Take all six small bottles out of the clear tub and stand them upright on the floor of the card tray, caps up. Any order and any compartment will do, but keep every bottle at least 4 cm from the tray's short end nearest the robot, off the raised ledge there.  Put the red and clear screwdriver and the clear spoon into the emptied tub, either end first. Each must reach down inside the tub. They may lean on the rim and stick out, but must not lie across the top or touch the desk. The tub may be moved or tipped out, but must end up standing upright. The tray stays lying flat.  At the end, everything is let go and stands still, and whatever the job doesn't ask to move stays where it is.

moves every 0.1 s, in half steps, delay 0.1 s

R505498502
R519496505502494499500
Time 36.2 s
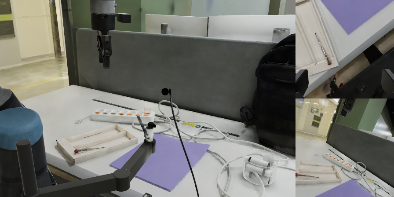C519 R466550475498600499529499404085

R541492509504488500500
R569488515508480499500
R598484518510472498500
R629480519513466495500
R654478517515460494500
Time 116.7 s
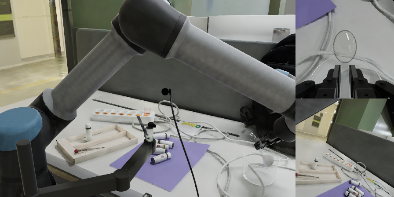C519 R593611455471574560590500544011

R500550500
R500550500
R500550500
R500548500
R500540500
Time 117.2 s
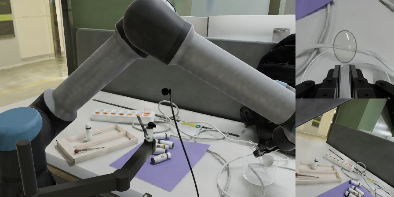C519 R593618455471574560590500544011

R498534501
R498522501500498500514
R498514501500498500512
R500508500500498500512
R500506500500500500512
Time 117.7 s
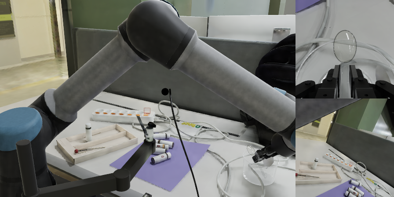C519 R593623455471574560590500544018

hold
hold
R502490499
R503478497
R502466495
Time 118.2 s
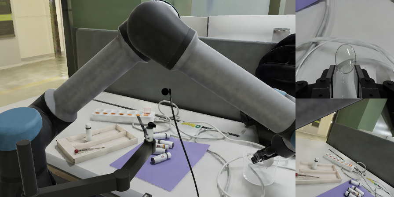C519 R593623455471574560590500544023

R503454492
R507446491
R508440488
R508442488
R507444491495484493520
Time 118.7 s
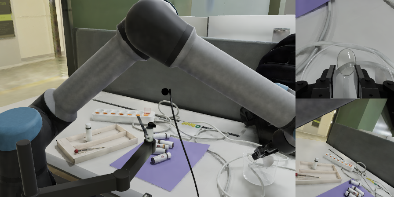C519 R593619454470574560590501544023

R505446491490470487520
R504456494490472487520
R503464497493476488520
R504472498497486493507
R504478500498492494500
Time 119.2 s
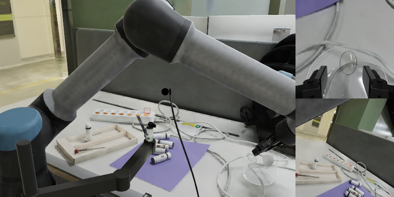C519 R593614453467577554584499554042

R503482501
R503484501
R503486501
R503490501
R501494502
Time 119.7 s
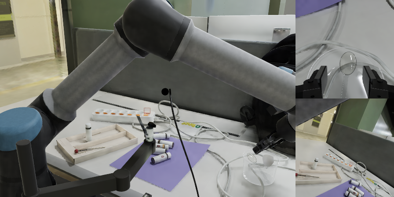C519 R593612453467578553583498556042

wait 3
R500504500
R500504500
R500504500
R500504500
R499504498
R499504498
R493506509500498500500
R470508538496490500500
R438510580492476497500
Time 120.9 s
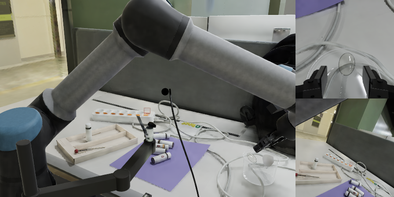C519 R593611454467578553583497556042

R393514628484460493500
R344514672480442489500
R363510647483450490500
R324512667479440485500
R282514680475428482500
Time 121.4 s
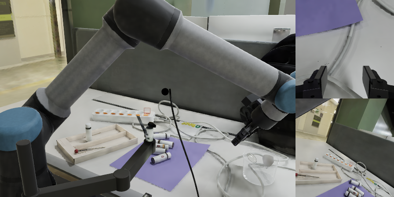C519 R578614472460583540570500571042

R315510645479440485500
R268512656475426480500
R322506610482444483500
R273510617478430479500
R222510614476416473500
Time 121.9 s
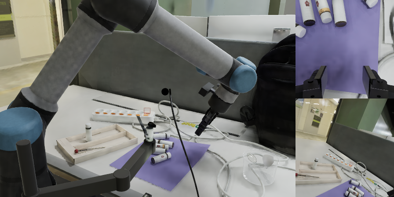C519 R545616496458590514541505591042

R268508588479430476500
R225508578477418470500
R297504548485438478500
R259506534482426473500
R229506514480416467500
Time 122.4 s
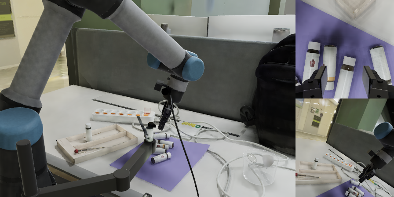C519 R508618509470595490505512599042

R277504505484430472500
R256502485485422467500
R255502462486418465500
R250500438487412462500
R306498443490430470500
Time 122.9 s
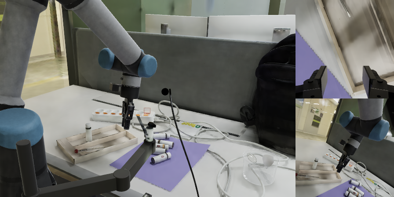C519 R471619508493596473468523592042

R322498430492432469500
R344496425494436470500
R360496423495440472500
R382494427496446474500
R414494442498458479500
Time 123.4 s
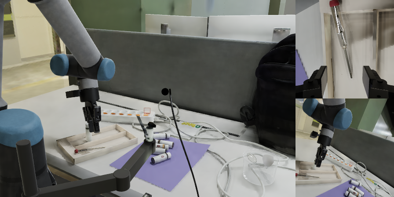C519 R447619499516594471445533577042

R445496460498472486500
R470496475499484492500
R486496486500492496500
R493496494
R497496497
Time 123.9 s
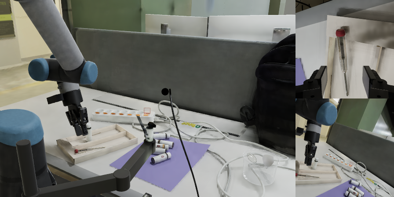C519 R439619493526593473437537568042

hold
hold
hold
hold
hold
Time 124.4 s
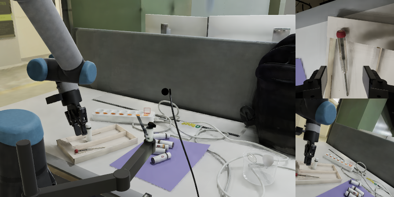C519 R438619492527593474437537568042

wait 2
R503512497500502500488
R506524493500502500488
R509534490500504500488
R510544487
R512542487498506501500
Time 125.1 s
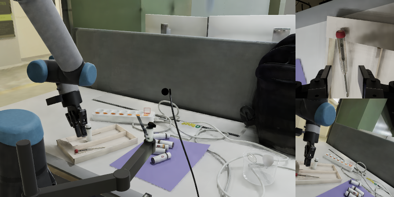C519 R439620492527593474437537568031

R512544487
R514546486
R513546484
R513546484
R513544484
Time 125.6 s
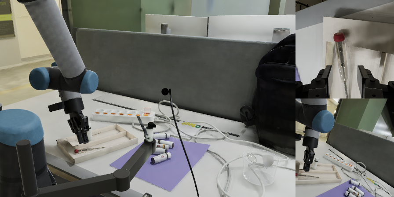C519 R440627490526593473438537569030

R512538487
R511534489
R508524493
R504518494
R502512495500500500470
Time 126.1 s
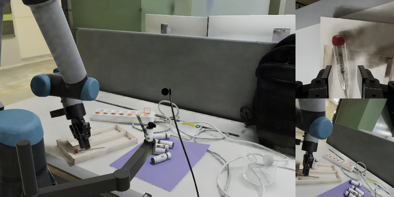C519 R442632489526593473439537570030

R503508497500500500470
R501506497500500500470
R501504497
R501504497498500501483
R501502497498500501487
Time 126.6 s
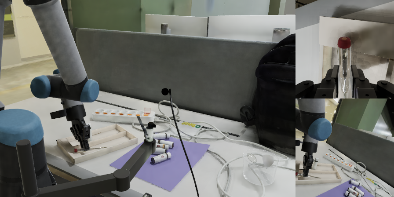C519 R442632489526593474439537570013

R501490497498500501487
R501478497498500501487
R499472498
R500464500
R501460502
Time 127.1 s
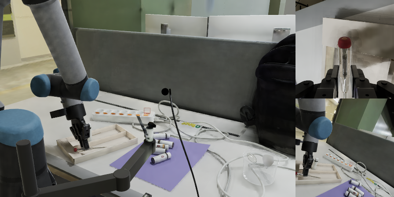C519 R442631488526593473438538569013

R502458504
R502456504
R502464504
R502474504
R502482504
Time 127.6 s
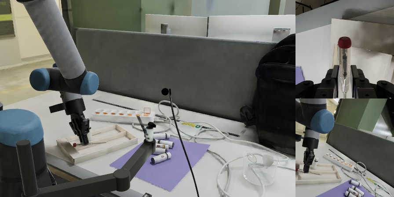C519 R442626488526593472438538569013

R502488506
R502492506
R502494506
R502494504
R502496504
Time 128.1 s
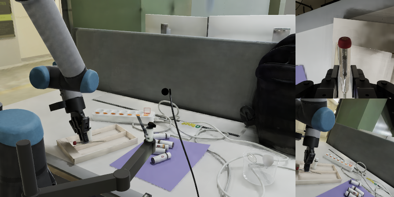C519 R442624488526593473438538569013

hold
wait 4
R505500502
R523498514499502503490
R552492533496504506490
R589486554491504510490
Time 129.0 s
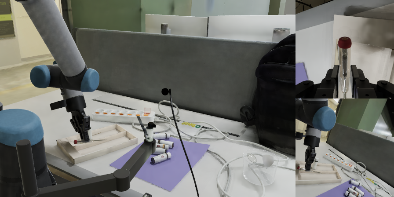C519 R444623490526593473439537569013

R631480572488506513490
R676474581484506519490
R720468583484508524490
R762462574484510528490
R711470552488508524490
